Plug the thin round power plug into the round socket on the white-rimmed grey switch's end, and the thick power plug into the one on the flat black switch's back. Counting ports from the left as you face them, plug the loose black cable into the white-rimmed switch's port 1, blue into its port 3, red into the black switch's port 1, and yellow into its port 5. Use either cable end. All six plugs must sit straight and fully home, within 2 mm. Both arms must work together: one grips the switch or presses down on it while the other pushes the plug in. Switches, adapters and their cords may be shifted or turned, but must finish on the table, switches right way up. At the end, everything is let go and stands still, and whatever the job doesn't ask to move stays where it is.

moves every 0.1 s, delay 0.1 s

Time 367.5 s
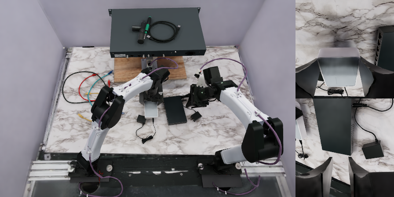C561 R552713360460587531592538510029 L503731373498598521600501503070

hold
hold
L502502500500494499490
L504502499500487499490
L506504500500485498490
L508506501501486498490
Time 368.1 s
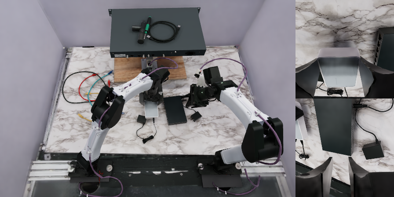C561 R552713360460586531592538510029 L503731373497598522599500510070

L507511500501491499490
L506516500500495499490
L502518497500499500490
L498519495499501500490
L491516489499503501490
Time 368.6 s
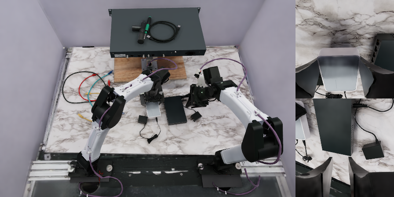C561 R552713360460587530592538510029 L504734373498597523599498516070

L485509483498505501490
L480501480498507501490
L476497477497509501490
L473497475496510502490
L472496474495510503490
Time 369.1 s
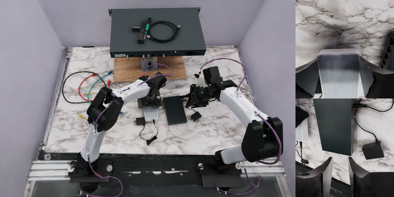C561 R552713360460587530592538510029 L500738369500597526599497511070

L471496472494510503490
L470495472493509503490
L475495484493507502490
L481494496493505502490
L488493508493503501490
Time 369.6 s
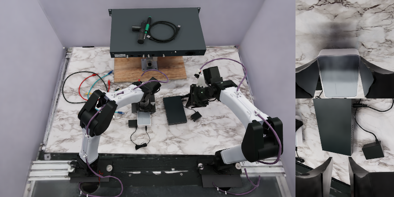C561 R552713360460587530592538510029 L493738363499597523600500504070

L491493515494503501490
L496493520495502501490
L499494522496502500490
L499496515497502500490
L498498509496502499490
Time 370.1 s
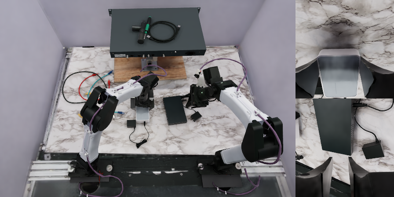C561 R552713359460587530592538510029 L492738370499598522600500504070

L496501502496502500490
L496503501495502500490
L496503500495501500490
L496503500496501500490
L496503500496501500490
L496503500496501500490
L496503500496501500490
L496503500496501500490
L496503500496501500490
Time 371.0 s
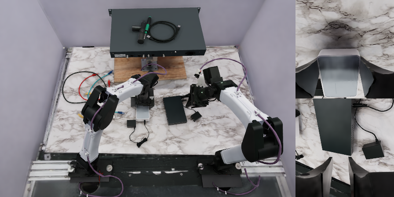C561 R552713360460587530592538510029 L492738371500598521600500503070

L497503500497501501490
L497503500
L497503499
L497503499
L497503499
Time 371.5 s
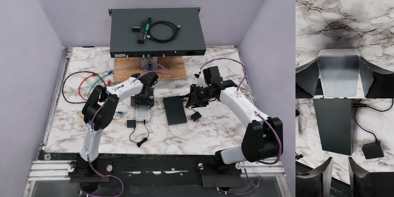C561 R552713360461587530592538510029 L492738371500598519600500502070

L497503499
L498501503503499501490
L499499507508498500490
L500498508511498500490
L501496509515498500490
L501497509516498501490
L501498508516498501490
L501499506515498501490
L501500504513498501490
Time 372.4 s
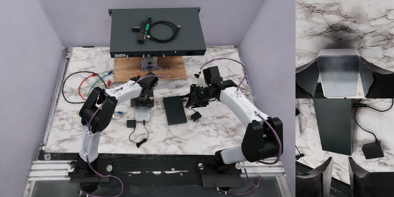C561 R552713360461587530592538510029 L491738372500595531600500502070

L501502503510498501490
L500504502507498501490
L500504500504498500490
L500503498503498500490
L500503497
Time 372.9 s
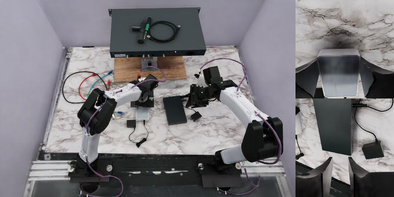C561 R552713360461587530592538510029 L492739373499593537600500502070

L499503497
L499503496
L500503496
L500503496
L499503496
L499503496
L499503496
L500503496
L499503496
L499503496
L499503496501498501521
L500503496501498501521
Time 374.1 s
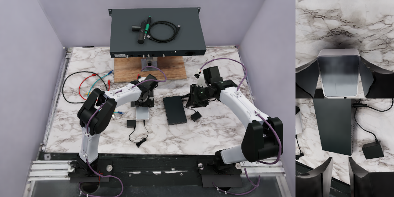C561 R552713360461587530592538510029 L492739373499593538600500502071

L500502496501498501518
L500500500500500500500
hold
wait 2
R491501506500503500500 L497491495498500501500
R481503512501506500500 L494482490496501503500
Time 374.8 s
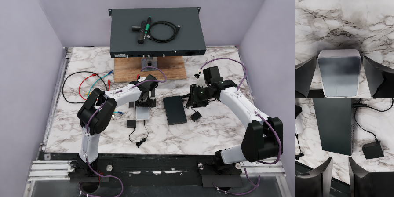C561 R552713360461587530592538510029 L491739373499593538600500503089

R462506516500507499500 L494468491497501502500
R446508517500505499500 L495455493498502501500
R430505517501504500500 L499445496501505496500
R424502517503503501500 L503437499504508491500
R422501520504503502500 L499438483503515487500
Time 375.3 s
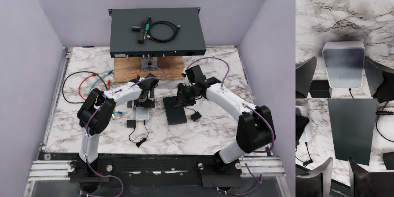C561 R532716363463589527593536508029 L489734370497595532600503500089

R423503522505503503500 L494444467501521485500
R433510527504504503500 L490449468503527482478
R443515529504504503500 L488454478505531480478
R459522525503504502500 L487461497511534478460
R470525520503503501500 L486467509517537476462
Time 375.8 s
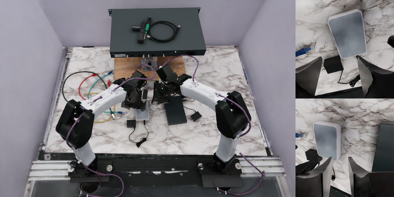C561 R507721370461587529592538509029 L482721362520593530596486477062

R481523512502502501500 L481474510521538476470
R486519508 L478475512524538476489
R489509507503501501500 L479474517526534478500
R491503506503501501500 L482473520527530480500
R493500504503500501500 L491477508527526483500
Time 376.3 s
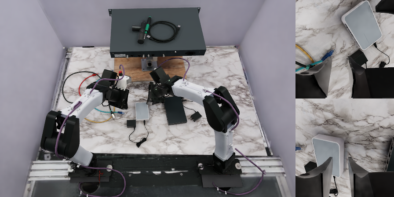C561 R503729373462588529592537508029 L466721367551580533579472445031

R494499503 L497481494525523486500
R495499503 L500487483524520488500
R495500502 L501488484524518489500
R496500502 L498491504522515490500
R497501501 L496494522520513491500
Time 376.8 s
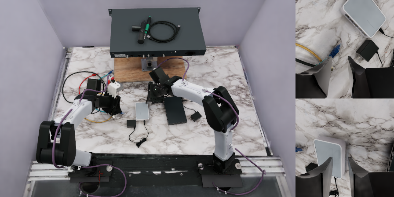C561 R502728373461587530592538509029 L461724360562570535568474431031

L496495549518511492500
L495499565515510493500
R501502499 L496493577515509493500
R501502499 L497484583517509493500
R501502499 L499478574517508493500
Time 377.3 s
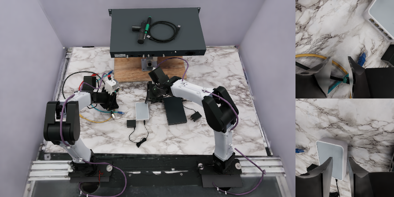C561 R501728374461587531592538509029 L456734381567565536563476426031

R501501499 L502477563516508494500
L504477547513507495500
L504477537511506495500
L505475525510505495500
L505475516509505495500
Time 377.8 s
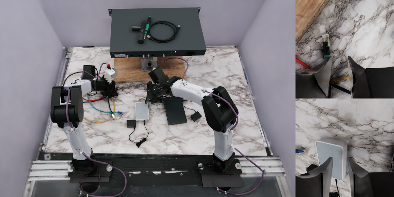C561 R501729374461587531592538509029 L454734395569562538561480423031

L506476510508504495500
L507476509507504496500
L507476509507504496500
L507476509507504496500
L506477508507504496500
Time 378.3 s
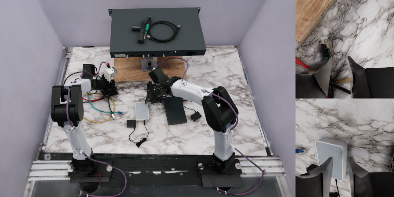C561 R501729374461587531592538509029 L455733396570560538559480422031

L505481506506503497500
L503486503504502498500
L501490502503501499500
L500491503
L499493502
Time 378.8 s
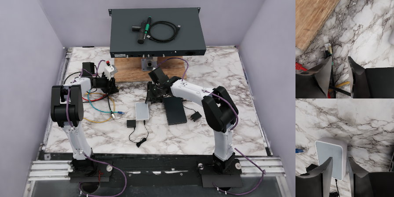C561 R502729374461587531592538509029 L456730397573556538556481419031

L499496502
hold
L499502500
L499502500
L499503500
L499502500
L499502500
L499502500
L500502500
L499502500
L500502500
L497503505499494502500
L494503510498490503500
L493503514499488503500
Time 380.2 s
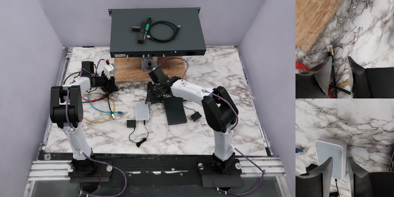C561 R502729373461587531592538509029 L456728399572556541558483420031

L494503514500488503500
L498510511500491502500
L501518507499493502500
L504524503498496501500
L505529500496497501500
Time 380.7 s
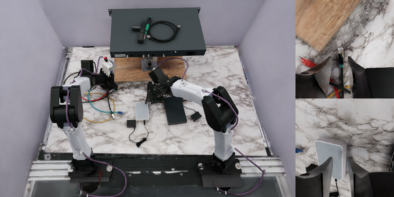C561 R502729373461587531592538509029 L453727405567555550565487425031

L506535496494498501500
L507537493492498501500
L507531491493498501500
L506526491493499501500
L505523490494499501500
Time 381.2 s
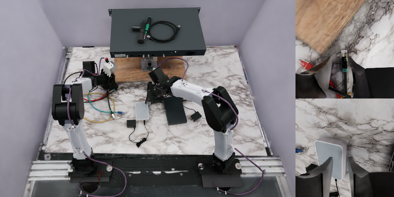C561 R502729373461587531592538509029 L454731405567556549566486426031

L505521491494499501500
L505521491494499501500
L505521491494499501500
L504520491495499501500
L502515493496499501500
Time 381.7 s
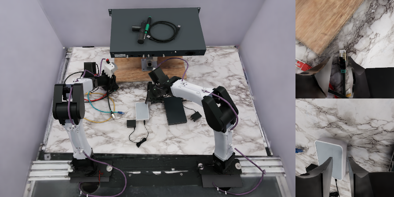C561 R502729373461587531592538509029 L455736403567558547566483427031

L500506497
hold
hold
hold
hold
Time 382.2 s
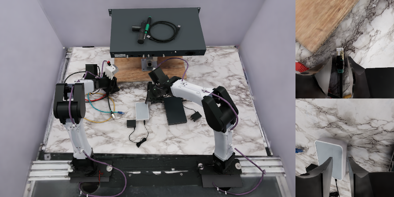C561 R502729373461587531592538509029 L455736403566559547567483427031

L500500500500500500469
L500500500500500500469
L500499500500500500480
L500499500500500500488
L500499500500500500488
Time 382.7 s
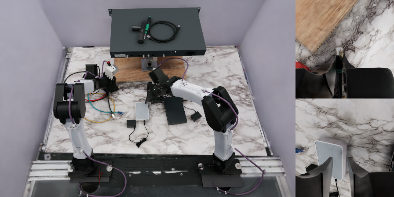C561 R502729374461587531592538509029 L455737403566559547567483428013

L500499500500500500488
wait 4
L500490499
L499482498
L501478486500500501490
L502474476500501502490
L504473455501502502490
L506475440501504502490
L507480433501505503490
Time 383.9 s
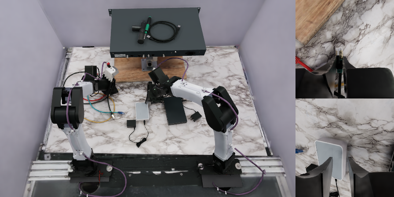C561 R502729374461587531592538509029 L456732391565561545567482428013

L507481436501506503490
L507483449502507503490
L506484457501507504490
L505484478502509505490
L506483494503511506490
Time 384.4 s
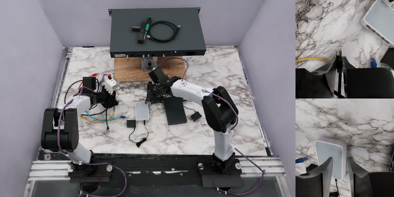C561 R502729374461587531592538509029 L459726372566563541562484423013

R496504500501499500500 L509486507504516508490
R492508501501497501500 L512484518506520509490
R490512501501496501500 L519488523508524510490
R488516500501496500500 L523493520509526511490
R489518498500496499500 L524503504508524510490
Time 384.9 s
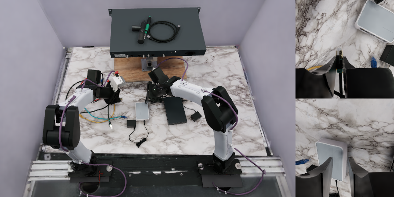C561 R501731374461587531592538509029 L466723377568568528542495410013

R490516497500496499500 L523508491508521508490
R493513497500496499500 L517517481505515505490
R496511498500497499500 L512525478502510504490
R498511497500497498500 L510525483501505502490
R499512496500497498500 L511519493503503501490
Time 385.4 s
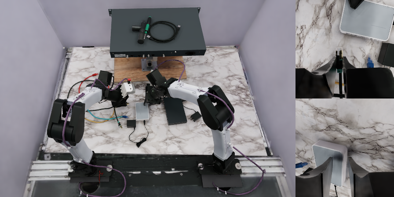C561 R500733374462587529592537510029 L472731369567572517528497404013

R500513496500497497500 L513512501504502500490
R501514495499497497500 L514511502503502499490
R501514495499497497500 L510508502
R500513495499497497500 L506504502
R500511495499497498500 L503501503
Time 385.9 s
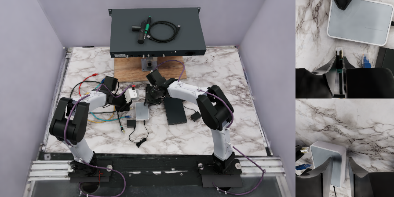C561 R500734373462588529593537510029 L475735368567572517525499403013

R500510495499498498500 L502499503
R500510495500498498500 L502500502
R500510495500498498500 L502500502
R500510495
R501509496
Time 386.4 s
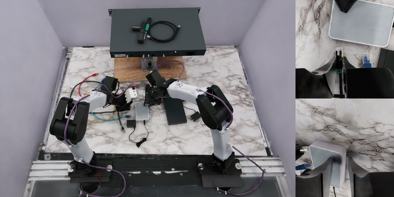C561 R499735373462588529592537511029 L476735369568571518526500403013

R503508496
R504508496
R505508496
R505508496498500498500
R505508496498500497500
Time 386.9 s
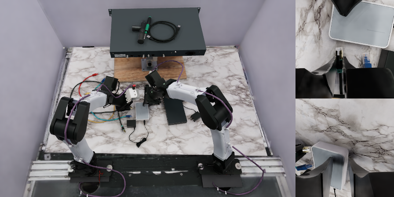C561 R498735373461587530592537512029 L476735369568571518526500403013

R506508495498500497500
R506507495498500497500
R506507495498500497500 L500499502504501501490
R506507495497500497500 L500498505508501502490
R506507495497500497500 L500498504511502503490
R506507495497500497500 L498497504512502503490
R506507495498500497500 L498494506514502503490
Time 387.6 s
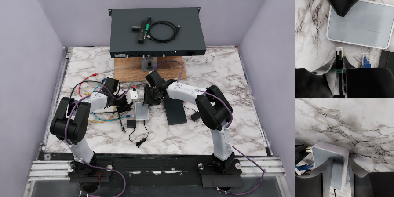C561 R498735373461587530592537512029 L477737368567571520524504403013

R506507495497500497500 L497493505514502504490
R506507495497500497500 L497494503513502504490
R506507495497500497500 L497495501512502504490
R506507495497500497500 L496495501509501503490
R506507495497500497500 L496494502507500502490
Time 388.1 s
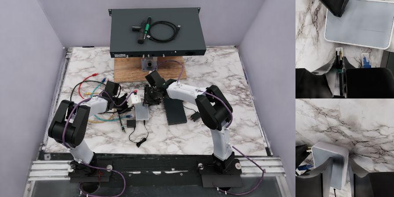C561 R498735373460587530592537512029 L477737367567570525522514403013

R503506495498500498500 L499494504505500502490
R501505495498499499500 L503494504504499502490
R501505495 L505494504504499502490
R501505495 L506494504504500501490
R501505495 L505493505504499501490
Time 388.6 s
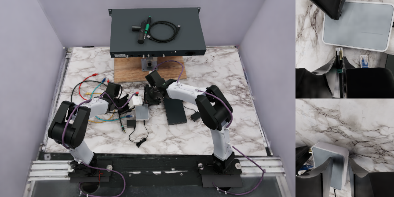C561 R498735374460587530592538513029 L479737367566570526520516403013

R501505495 L503493506504499500490
R501505495 L503492506504499500490
R501505495 L504492506504500499490
R501505496 L504492506504500499490
R502505496 L504492506504500499490
R501505495 L504492506504500499490
R501505495 L504492506504500499490
R501505495 L504492506504500499490
R501505496 L504492506504500499490
R501505496 L504492506504500499490
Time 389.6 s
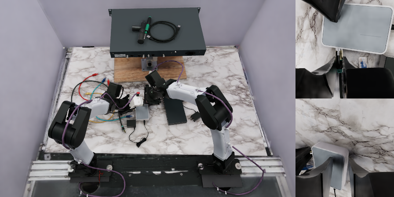C561 R498735374460587530592538513029 L479737367565571526521516404013

R501504496 L504492506504501499490
R501505495 L503493506503501499490
R501505495 L503493505503501498490
R501505496 L504493505503501498490
R501505496 L504493505503501498490
R501505495 L503493504502501498490
R501505495 L503493504502501498490
R501505496 L503493504502501498490
R501505496 L503494504
R501505495 L503494504
R501505495 L503494503
R501505495 L503494503
R501505495 L503495503
R501505495 L503495503
R501505495 L503495503
R501505495 L503495503
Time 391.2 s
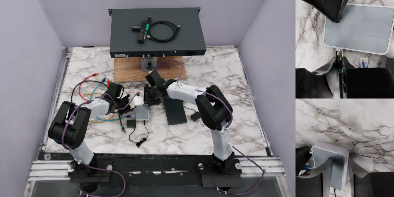C561 R498735374460587530592538513029 L479736368565571528521518404013

R502505495 L503496502
R502505495 L499503497
R502505495497500499500 L499504496
R502505495497500499500 L499504497
R502505495497500499500 L499503497
R502505495497500499500 L499504497
R502505495497500499500 L499504497
R502505495497500498500 L499504497
R502505495 L499503497
R502505496 L499503497
R502505495 L493504498498501502490
R502505495 L486505500497501504490
R502505495 L487505500497501504490
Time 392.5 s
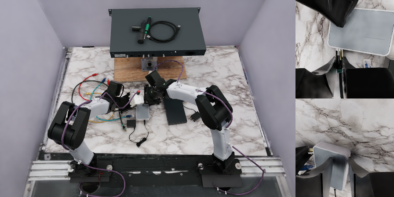C561 R498735374460587530592538513029 L480734369566569529520521404013

R502505495 L489505499496500504490
R502504495 L493508498497499504490
R502504496 L496510499497498504490
R503504496 L496510499497498504490
R503504496 L495509499497498504490
R502504496 L497509500497498504490
R502504496 L499509501497498504490
R503504496 L501509501497498503490
R503504496 L502508501497498503490
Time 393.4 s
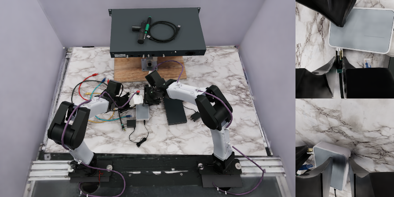C561 R498735374460587530592538513029 L480734369567569527518520404013

R502504496 L503507500497499503490
R502504496 L504506500498499502490
R502504496 L504506500498499502490
R502504496 L504506500498499502490
R502504496 L504507500498499502490
R503504496 L504506500498499502490
R503504496 L504506500498499503490
R502504496 L503506501498499502490
R502504496 L503506500
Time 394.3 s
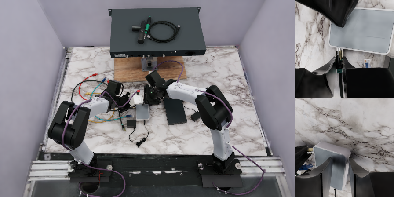C561 R498735374460587530592538513029 L480734369567569527519519404013

R502504496 L503506500
R502504496 L503506500
R502504496 L503506500
R502504496 L503506500
R502504496 L503506500
R502504496 L503506500
R502504496 L503505500
R502504496 L503504499
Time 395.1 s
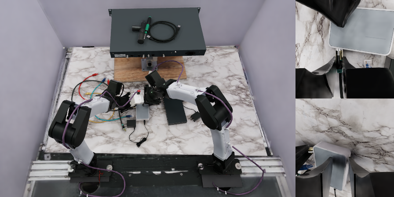C561 R498735374460587530592538513029 L480735370566570527520519404013

R502504496 L502503499
R502504496 L502503499
R502504496 L502503499
R502504496 L502503499
R502504496 L502503499
R502504496 L502503499
R502504496 L502503499
R502504496 L502503499
R502504496 L502503499
R502504496 L502503499
R502504496 L503502496497500501490
R502504496 L504501494494499501490
R502504496 L504500492494499501490
R502504496 L505499491495500500490
R502504495 L504499491497501500490
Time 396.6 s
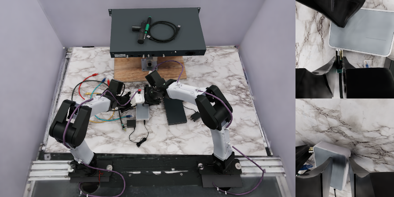C561 R498735374460587530592538513029 L480735370564572527521517404013

R502504496 L504499491497501500490
R502504496 L506499490498509495490
R502504495 L508498489500516491490
R502504496 L507500489500519489490
R502504496 L506501490499520487490
R502504496 L505502492498517488490
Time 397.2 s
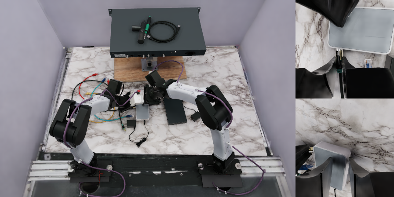C561 R498735374460587530592538513029 L480735370569569522514518403013

R502504496 L504503495497514490490
R502504496 L505503494497510492490
R502504495 L505503494497508494490
R501504495 L505503492498506496490
R501504495 L504503491498505496490
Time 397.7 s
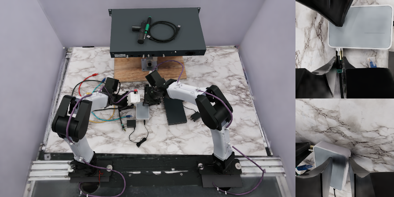C561 R498735374460587530592537513030 L480735371575565516508516402013

R500504495 L504502491498505497490
R500504495 L504503491497505497490
R500504495 L504503491497505497490
R500504495 L504502491497505497490
R500504495 L504503491497504497490
R500504495 L504502491497504497490
R500504495 L504503491497504497490
R500504495 L504503491497504497490
R500504495 L504503491497504497490
R500504495 L504502491497504497490
R500504495 L503502491497504497490
R500504495 L496501494496494504490
R500504495 L488500496495484511490
R500504495 L488500496495484511490
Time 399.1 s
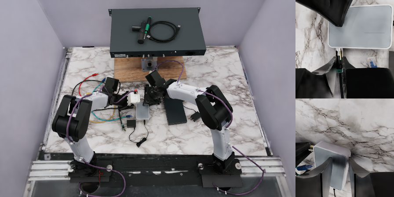C561 R498735374460587530592537513030 L480735371574565517509515402013

R500504495 L488501496496487510490
R500504495 L491503496497491507490
R500504495 L494504495498493505490
R500504495 L494504495498494505490
R500504495 L494504495499495505490
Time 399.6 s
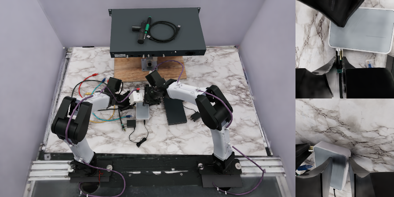C561 R498735374460587530592537513030 L480735371569570521516513402013

R500504495 L496504495499496504490
R500504495 L498504496499496504490
R500504495 L500503496500497503490
R500504495 L501503496500497503490
R500504495 L502502496
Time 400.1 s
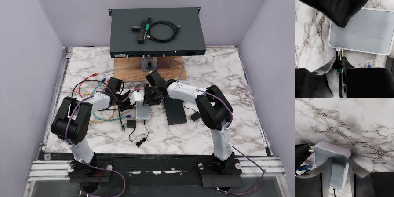C561 R498735374460587530592537513030 L480735371567571521518513402012

R500504495 L503502496500499502490
R500504495 L503502496
R500504495 L503502496
R500504495 L503502496
R500504495 L503502496
R500504495 L503502496
R500504495 L503502496
R500504495 L503502496
R500504495 L503502496
R500504495 L503502496
R500504495 L502502496
R500504495 L502502496
R500504495 L503502496
R500504495 L503502496
R500504495 L503500491
R500504495 L503498487
R500504495 L504497485
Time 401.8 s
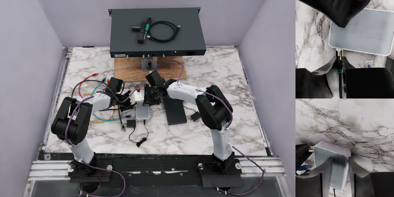C561 R498735374461587530592537513030 L481735371566571522519513403012

R500504495 L504496484
R500504495 L504497484
R500504495 L504497486
R500504495 L505497485500508494490
R500504495 L507497484501515490490
